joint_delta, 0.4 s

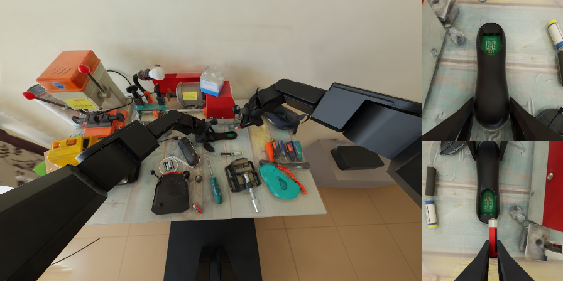R joints -59 27 79 -56 -34 60 30, 592 -130 76, -4 36 -93, 99 11 0, 9. L joints 39 -14 -53 50 14 -53 -13, 569 9 13, 7 -70 -71, -100 -9 0, 42. Torso joints 20. Base. Camera 216 25 594, 49 -1 -87, 0 -100 1

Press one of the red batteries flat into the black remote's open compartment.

R506489503514515494486494 L498504499497498504492494 B500500502
